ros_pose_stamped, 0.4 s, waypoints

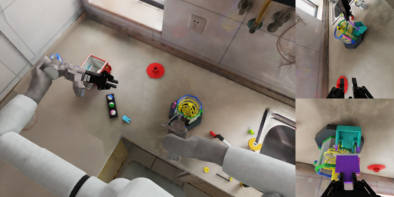R 426 35 153, 60 8 -79, -24 97 -9, 16. L 405 360 223, 35 -84 -41, -67 8 -74, 16. Camera 99 26 1024, 36 19 -91, 47 -88 0
right_pose: {position: {x: 0.4265, y: 0.0352, z: 0.1531}, orientation: {x: -0.131, y: 0.938, z: -0.002, w: 0.321}}
right_gripper: {position: 0.0156}
left_pose: {position: {x: 0.4052, y: 0.3605, z: 0.2228}, orientation: {x: 0.411, y: -0.734, z: 0.537, w: 0.063}}
left_gripper: {position: 0.0158}

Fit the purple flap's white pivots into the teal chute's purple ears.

right_pose: {position: {x: 0.4299, y: 0.0339, z: 0.1450}, orientation: {x: -0.134, y: 0.945, z: -0.003, w: 0.300}}
right_gripper: {position: 0.0000}
left_pose: {position: {x: 0.4053, y: 0.3603, z: 0.2230}, orientation: {x: 0.412, y: -0.733, z: 0.538, w: 0.063}}
left_gripper: {position: 0.0160}
